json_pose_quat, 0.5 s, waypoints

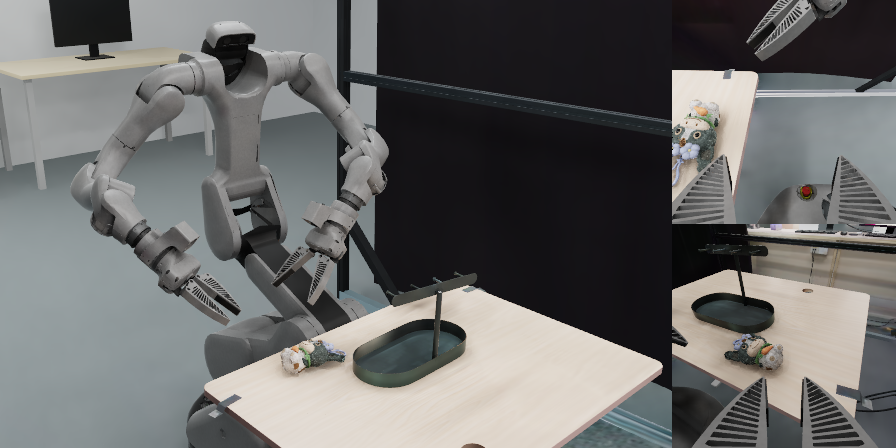R 274 -395 123, 73 38 -57, 46 -89 0, 39. L 224 -184 92, 2 -71 -71, -100 -3 0, 118. Base. Camera 1510 -1164 849, -71 61 -34, 65 76 0
{"right": {"position": [0.274, -0.395, 0.123], "rotation": [0.110, -0.862, -0.211, -0.448], "gripper": 0.039}, "left": {"position": [0.224, -0.184, 0.092], "rotation": [0.267, 0.662, -0.644, 0.275], "gripper": 0.118}, "base": [0.000, 0.000, 0.000]}

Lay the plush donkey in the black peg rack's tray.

{"right": {"gripper": 0.040}, "base": [0.025, -0.001, 0.000]}
